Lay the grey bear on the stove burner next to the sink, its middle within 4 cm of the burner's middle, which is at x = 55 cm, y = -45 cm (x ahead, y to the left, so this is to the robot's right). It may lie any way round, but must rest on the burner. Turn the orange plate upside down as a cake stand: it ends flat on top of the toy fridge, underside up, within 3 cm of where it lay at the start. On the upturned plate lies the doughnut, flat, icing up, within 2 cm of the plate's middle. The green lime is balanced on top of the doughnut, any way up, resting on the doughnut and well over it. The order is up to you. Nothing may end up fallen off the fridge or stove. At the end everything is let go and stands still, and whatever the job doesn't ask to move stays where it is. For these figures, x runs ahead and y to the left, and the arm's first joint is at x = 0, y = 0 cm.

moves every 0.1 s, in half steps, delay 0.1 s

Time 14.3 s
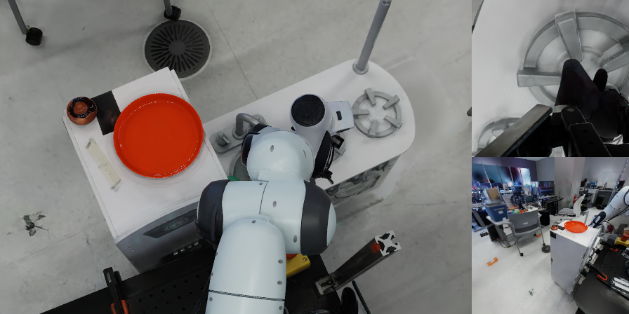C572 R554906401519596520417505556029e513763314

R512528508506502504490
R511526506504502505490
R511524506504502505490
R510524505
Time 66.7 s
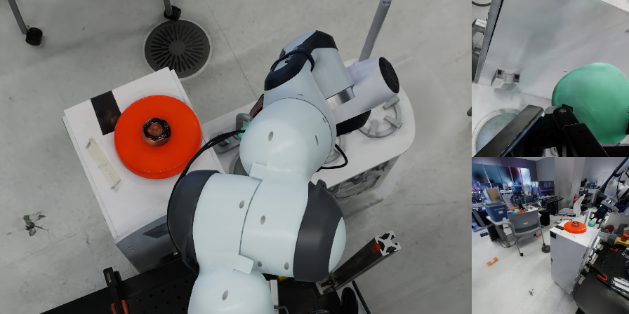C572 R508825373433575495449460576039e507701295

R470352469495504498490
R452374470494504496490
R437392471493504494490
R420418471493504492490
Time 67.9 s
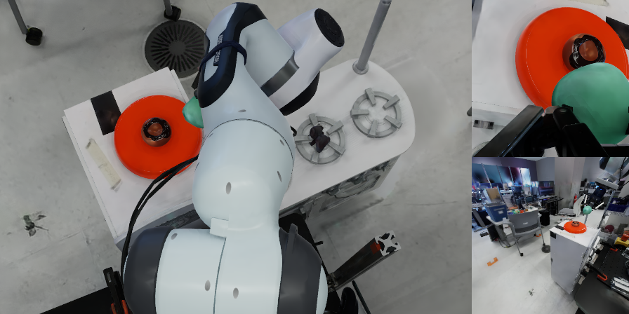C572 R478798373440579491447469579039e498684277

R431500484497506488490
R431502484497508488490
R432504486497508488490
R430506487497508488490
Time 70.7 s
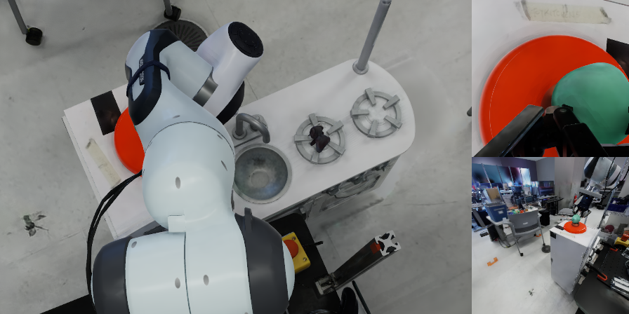C572 R458810371447584491448476582038e490686279

hold
hold
hold
R501500502500500500540
R501500502500500500540
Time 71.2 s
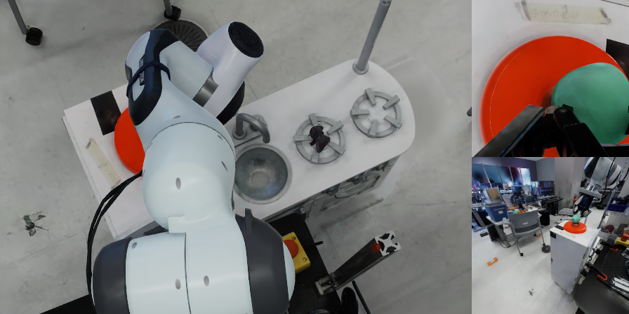C572 R458810371447584491448476582038e490686278

R501500502500500500540
R501500502500500500540
R500500500500500500532
R500500500500500500523
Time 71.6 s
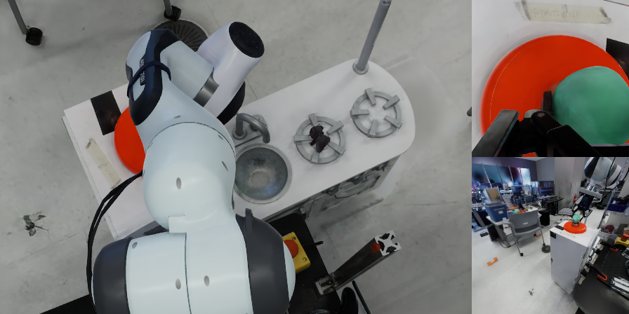C572 R458810371447584491448476582075e491686278

R524460506500500500514
R549420509
R573384510
R587360509
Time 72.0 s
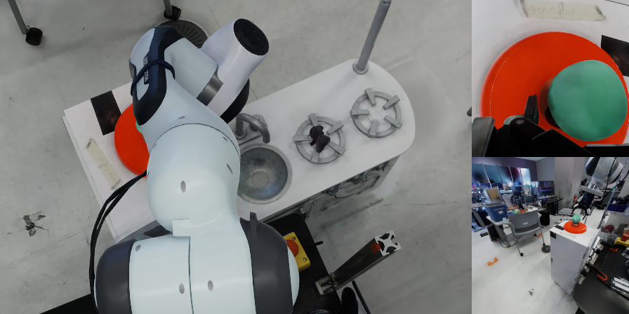C572 R462803373447584493448473581089e493684276

R565394502495500498500
R537436496492502497500
R514478492490500495500
R503502490490500495500
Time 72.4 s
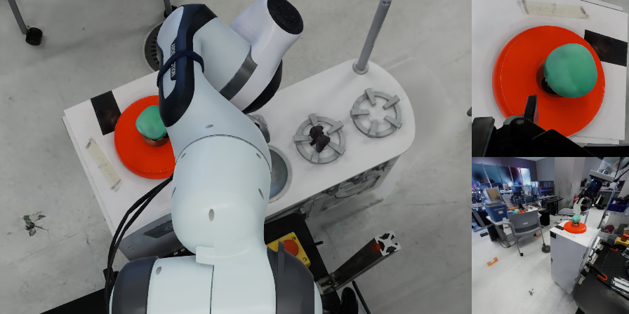C572 R470788374445584495449471581089e497680270

R502508493490500495500
R502508495490500495500
R501508497491500495500
R501504504494500496500
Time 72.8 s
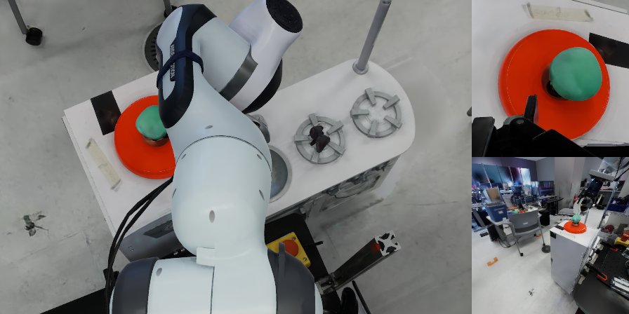C572 R470789372446584492448474582089e497680270

R503502507
R503500507
R504500505
hold
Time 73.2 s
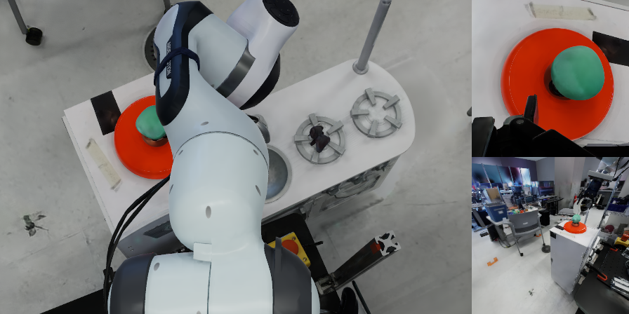C572 R471790373447585491448476582089e496681271

hold
hold
hold
hold
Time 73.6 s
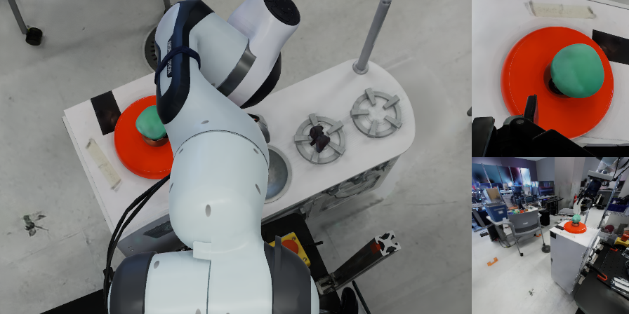C572 R471790373447585491448476582089e496681272

hold
hold
hold
hold
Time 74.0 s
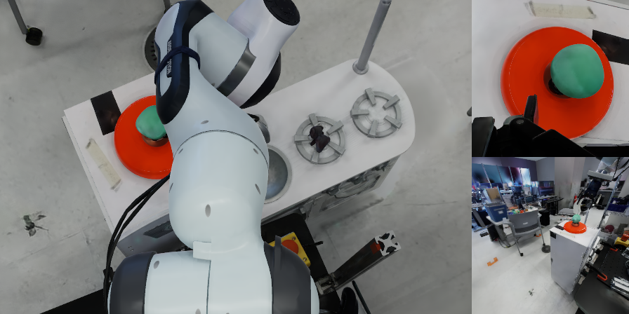C572 R471790373447585491448476582089e496681272

hold
hold
hold
hold
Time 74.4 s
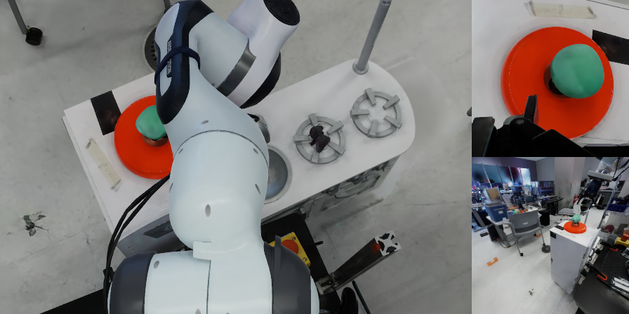C572 R471790373447585491448476582089e496681272

hold
hold
hold
hold
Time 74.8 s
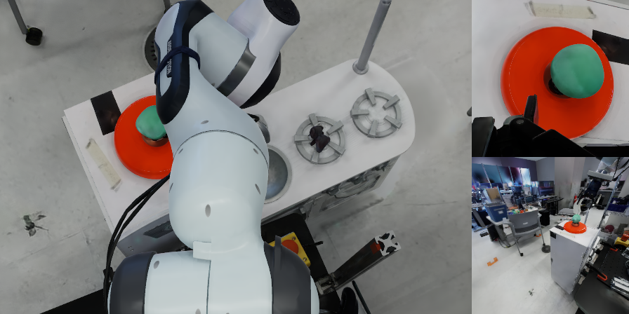C572 R471790373447585491448476582089e496681272

done
